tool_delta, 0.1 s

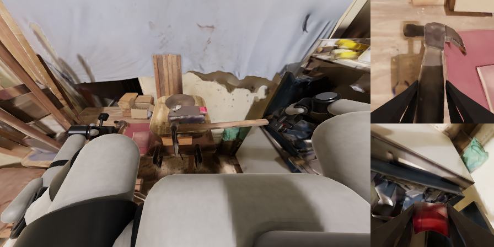R 564 438 431, 32 93 19, -52 1 85, 46. L -479 524 452, 2 75 67, 100 0 -2, 41. Base. Camera 585, 0 70 71, 100 0 0

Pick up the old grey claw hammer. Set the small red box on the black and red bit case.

R498526476492498484454 L500500500500500500459 B500500500
